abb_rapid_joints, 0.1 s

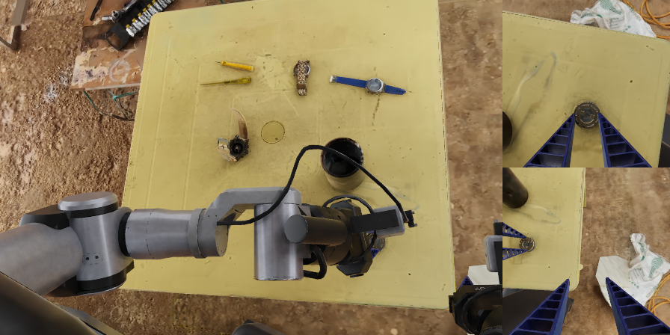R joints 13 -30 -4 -132 -38 80 -102, 288 -269 130, 45 22 -87, 42 -91 -1, 49. L joints -33 12 -59 -86 20 61 79, 296 -96 22, 25 -40 -88, -85 -53 0, 32. Camera 192 -155 858, 17 36 -92, 39 -88 -28
T_ROB_R: MoveAbsJ [12.6,-29.8,-4.4,-131.7,-37.6,79.5,-101.8], vmax, fine, tool0;
T_ROB_R: g_MoveTo 49.3;
T_ROB_L: MoveAbsJ [-33.5,12.2,-59.4,-86.2,19.9,61.0,78.9], vmax, fine, tool0;
T_ROB_L: g_MoveTo 32.5;

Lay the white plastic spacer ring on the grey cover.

T_ROB_R: g_MoveTo 49.8;
T_ROB_L: MoveAbsJ [-35.8,13.3,-62.4,-85.0,21.1,58.9,76.0], vmax, fine, tool0;
T_ROB_L: g_MoveTo 26.2;
